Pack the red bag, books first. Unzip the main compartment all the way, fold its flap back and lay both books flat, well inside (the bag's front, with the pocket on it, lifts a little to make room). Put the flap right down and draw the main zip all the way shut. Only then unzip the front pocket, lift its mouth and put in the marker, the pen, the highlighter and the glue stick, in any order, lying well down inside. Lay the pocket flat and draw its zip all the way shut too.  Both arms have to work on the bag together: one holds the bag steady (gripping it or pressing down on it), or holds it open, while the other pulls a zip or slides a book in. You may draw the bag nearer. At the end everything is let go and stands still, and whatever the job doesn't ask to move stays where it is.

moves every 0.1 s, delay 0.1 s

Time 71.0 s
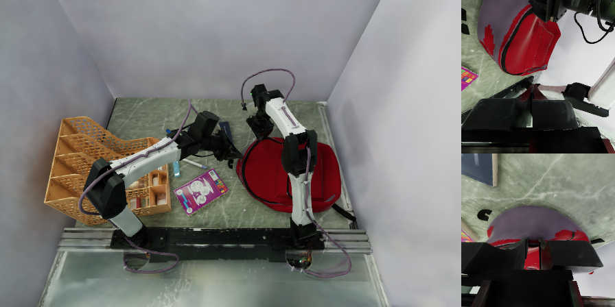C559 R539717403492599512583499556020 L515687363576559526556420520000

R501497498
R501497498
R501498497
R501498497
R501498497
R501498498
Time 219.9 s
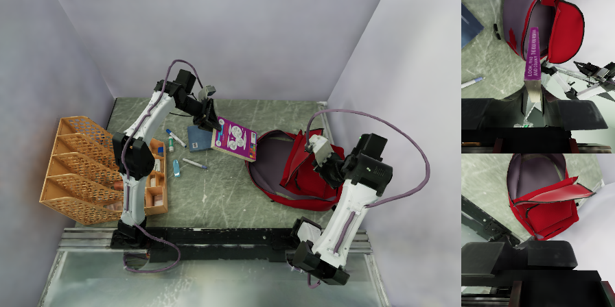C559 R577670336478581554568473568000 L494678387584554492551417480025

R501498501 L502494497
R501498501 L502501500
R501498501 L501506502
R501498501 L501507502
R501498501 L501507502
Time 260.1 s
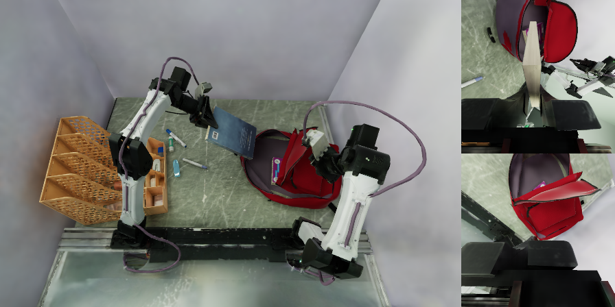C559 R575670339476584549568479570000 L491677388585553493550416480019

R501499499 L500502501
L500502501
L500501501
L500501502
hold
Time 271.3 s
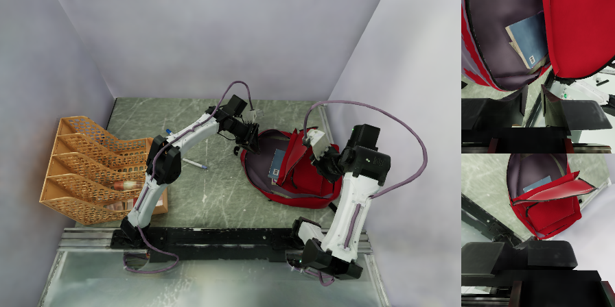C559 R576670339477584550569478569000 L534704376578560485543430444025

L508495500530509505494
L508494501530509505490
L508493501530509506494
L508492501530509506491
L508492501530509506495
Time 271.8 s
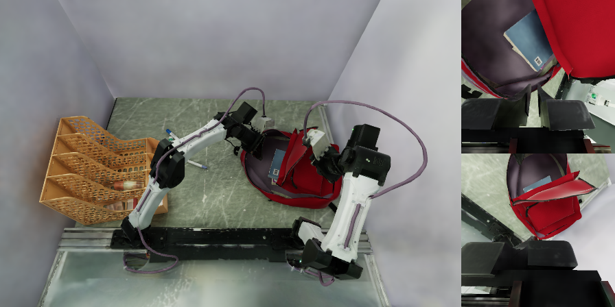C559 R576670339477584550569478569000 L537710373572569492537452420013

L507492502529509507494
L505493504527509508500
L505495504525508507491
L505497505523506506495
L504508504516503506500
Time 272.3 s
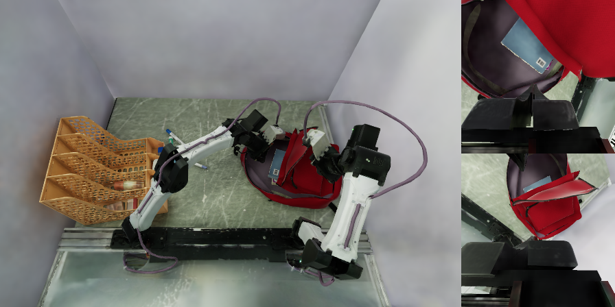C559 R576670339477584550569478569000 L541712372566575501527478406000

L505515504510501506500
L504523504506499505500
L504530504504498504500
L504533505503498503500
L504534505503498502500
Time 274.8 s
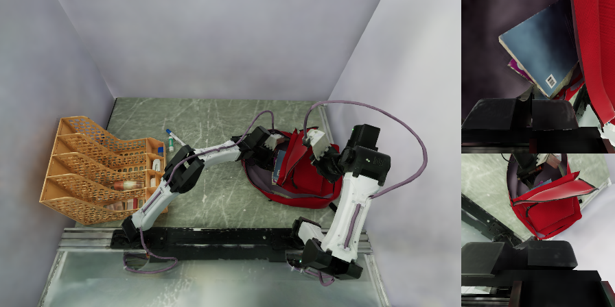C559 R576670339477584550569478569000 L554732372576564504546450426000

L505497498
L504497499
L502497501
L501498501
L501498502
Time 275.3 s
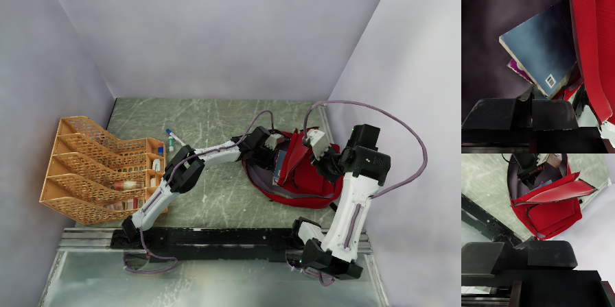C559 R576670339477584550569478569000 L554732372577563503545449427000

L501498501
L501498501
L501498501
L501498501
L501498502
L501498502
L501498501
hold
hold
L499498501
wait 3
L496494500507503504500
L493489500513506508500
L490485500518508512500
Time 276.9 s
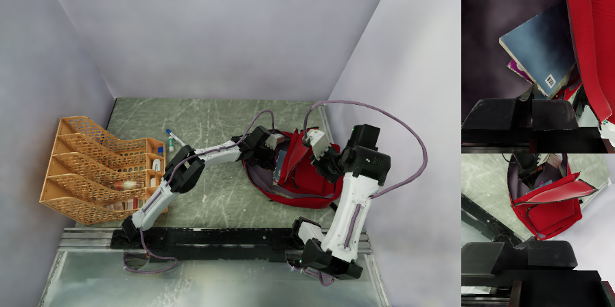C559 R576670339477584550569478569000 L555730373577564505543454422000

L486483498521509515500
L479478496516506514500
L473470496512502512500
L465456498504495508500
L461442499499490504500
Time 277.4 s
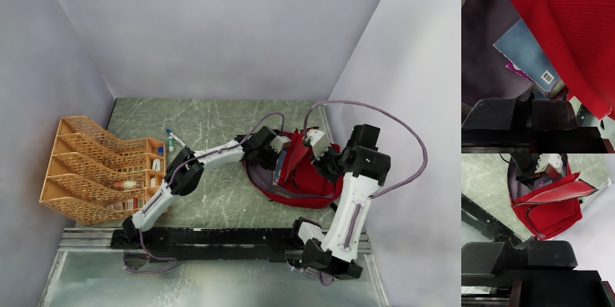C559 R576670339477584550569478569000 L553725371571570508540470413000

L450441501494484501500
L441448503490479500500
L436464505488477500500
L438473506488477500500
L444479504489478500500
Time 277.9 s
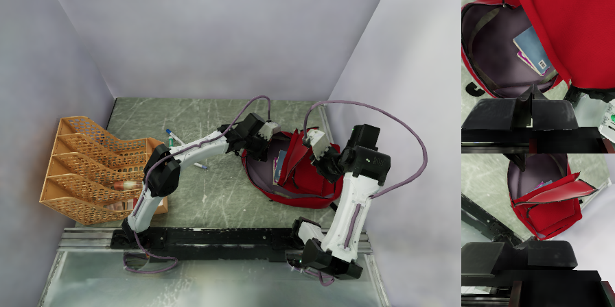C559 R576670339477584550569478569000 L536705372572568516554461425000

L447480504490479499500
L448478504491479497500
L448476505492479497500
L448475505492479496500
L449475505492479496500
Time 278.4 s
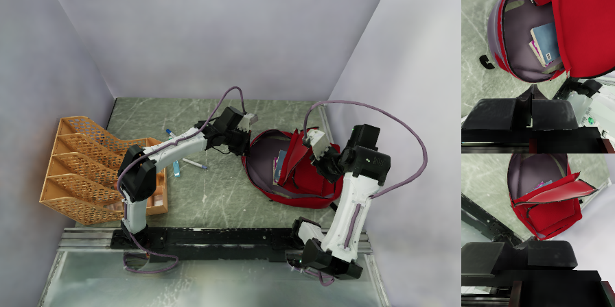C559 R576670339477584550569478569000 L520696373571566525566451442000

L451480503492481497500
L461488501493485499500
L465493499493487500500
L468499497492488501500
L467502495492488502500
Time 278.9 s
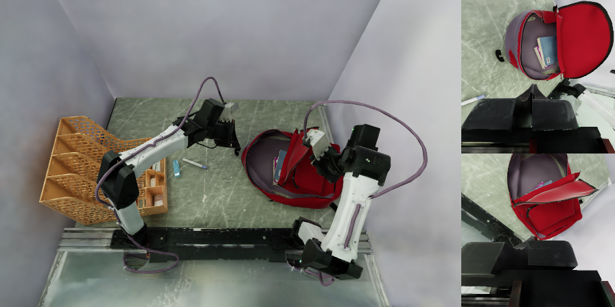C559 R576670339477584550569478569000 L512688375571563532569446453000

L467501496492489502500
L470500495493490502500
L473502495494492503500
L475505494493492503500
L476507493493493503500
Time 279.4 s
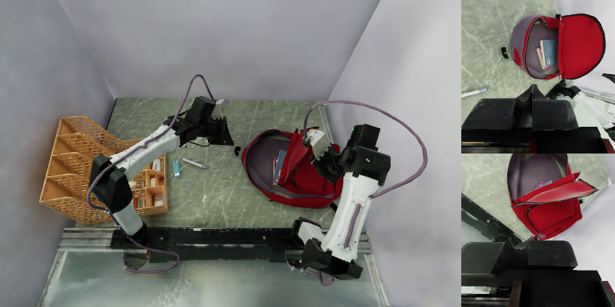C559 R576670339477584550569478569000 L506685376570562536572442461000

L475507493493493503500
L476506493494493503500
L479506493494494503500
L482507493495495503500
L484509493495496504500
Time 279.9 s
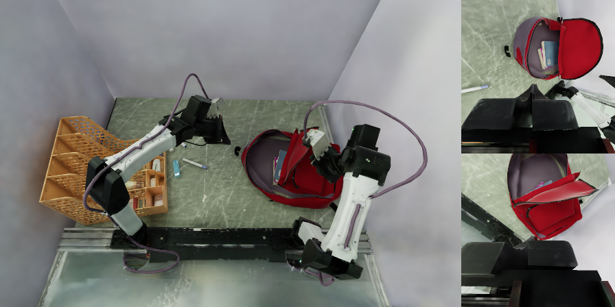C559 R576670339477584550569478569000 L504684376569562537572441464000

L484510493495496504500
L484510493495496504500
L485509493495496504500
L486508494496497504500
L491505497498497503500
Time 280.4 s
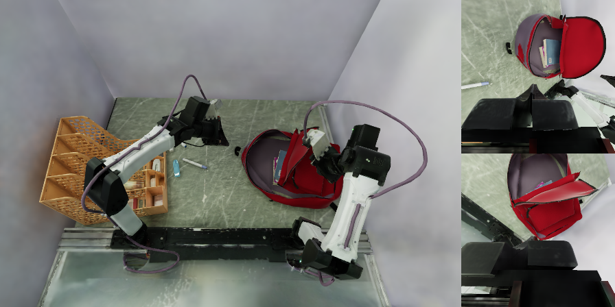C559 R576670339477584550569478569000 L500685375567565536574442467000

L495504499
L498503500
hold
hold
hold
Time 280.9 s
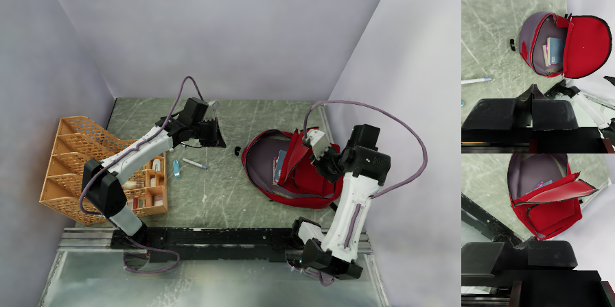C559 R576670339477584550569478569000 L499686375565567537576443469000

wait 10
R497507502500492489500
R494515505500485478500
R492521507500480468500
R500521511503482462500
R507519516506485459500
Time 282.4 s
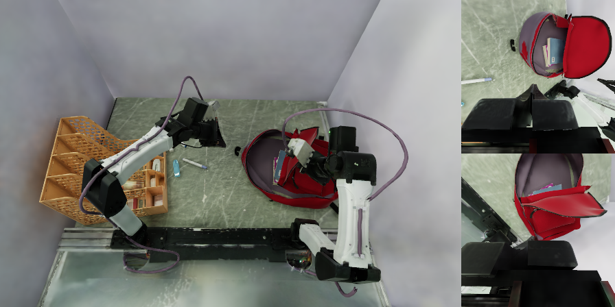C559 R568676338482590540540470586000 L499686375565566537576443469000

R510517520507487458500
R513508519508495469500
R514499517509502481500
R515493515509507490500
R512493511507507494500
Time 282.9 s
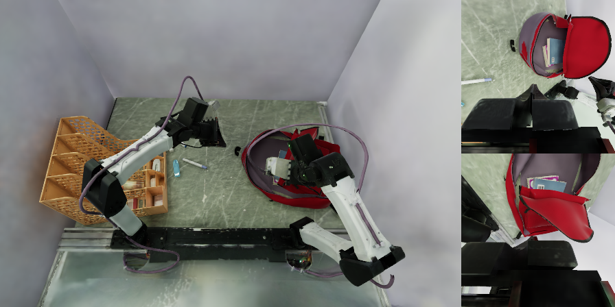C559 R569682341504591541513459590000 L499686375565566537576443469000

R509495509505506496500
R507496508505505497500
R505497507504504498500
R503498505503502499500
R502500502
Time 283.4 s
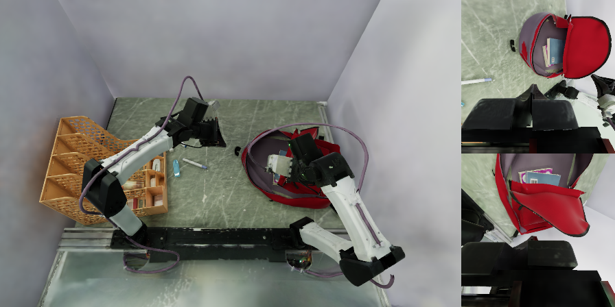C559 R570681343508589545515454588000 L499686375565566537576443469000

hold
hold
hold
hold
R500513505 L493501490497496498500
R500527511 L486502479494491496500
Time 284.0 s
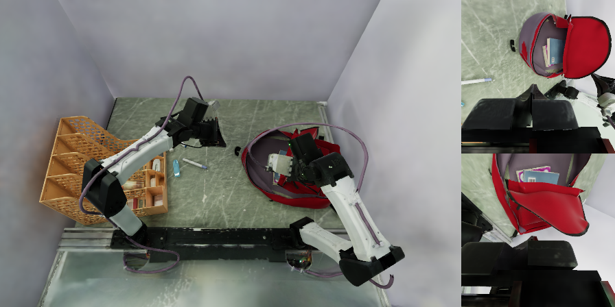C559 R571681343509589545516454587000 L499686375565566537576443470000

R500530513 L484502476494490496500
R496531519 L481497473494487494500
R493530524503497502500 L480495475494484493500
R492524521502496502500 L483501480494486495500
R484507521502496502500 L482502477492485495500
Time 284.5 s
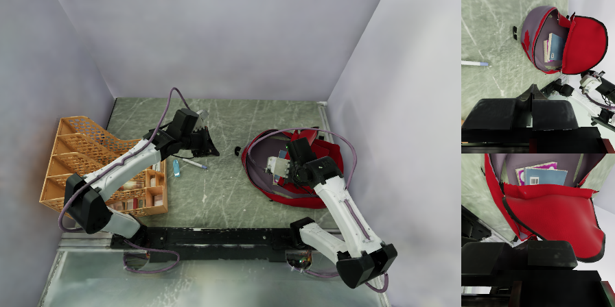C559 R573696347512590542518456588000 L491687363564566540575436486000

R476488522503496502500 L481503476492484495500
R478485518503497502500 L484506481493486497500
R472474519504498503500 L482505479492486496500
R469469518505499503500 L481504479492485496500
R470470515503499502500 L481511479491486498500
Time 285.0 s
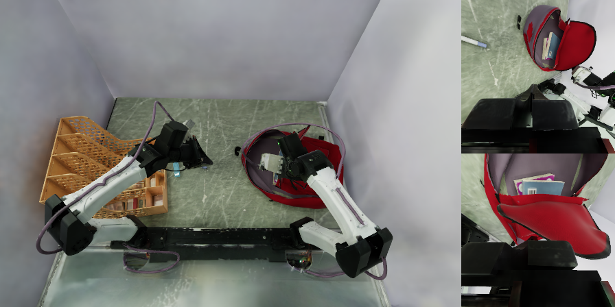C559 R564692355509589544514455588000 L485686353563563545570429502000

R467476513502498501500 L486509486493489500500
R466481510500498500500 L492507496495493501500
R470484508 L495511501496495503500
R465489510503497500500 L495513501496497504500
R464494511506497500500 L496512501496497504500
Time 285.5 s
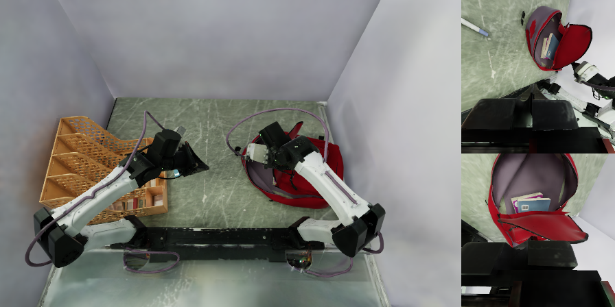C559 R552688359508589545510455589000 L483685350562563547567427508000

R467495510506497500500 L495512501497498504500
R463500515511496501500 L496511500497498504500
R462503519515496502500 L497509500498499503500
R465503517516496502500 L499506500
R472517516511497502500 L499503501
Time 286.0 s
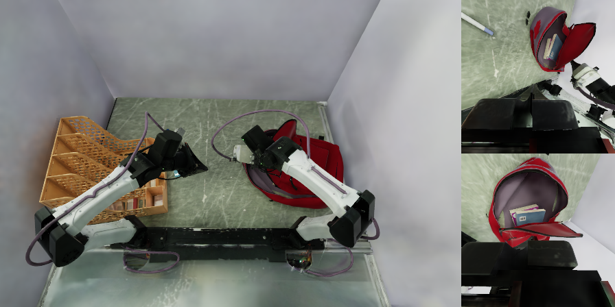C559 R540691363505584554504446584000 L482688350559566546570429511000

R478526518507497503500
R491533518497497506500
R500536518489496508500
R508536517483495510500
R510537513481494510500
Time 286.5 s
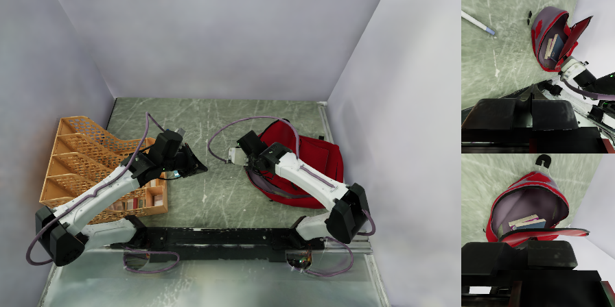C559 R542704369501588548510452587000 L482688350559566546570429511000

R506536507485491508500
R503533503490491506500
R502531502495491504500
R503528503498492504500
R501525505499493503500
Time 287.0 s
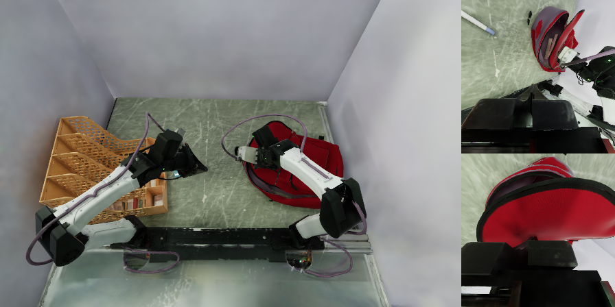C559 R548715370496592538509462592000 L482688350559566546570429511000

R501522506500495503500
R497519506501495503500
R495518505501495503500
R495517504500496502500
R496516504499496502500
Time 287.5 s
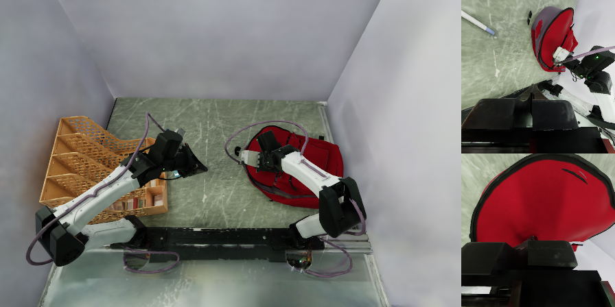C559 R549720371495592540508461592000 L482688350559566546570429511000

R496517503499496502500
R496519502498496502500
R497521501497497501500
R497523500497497501500
R497523499496497501500
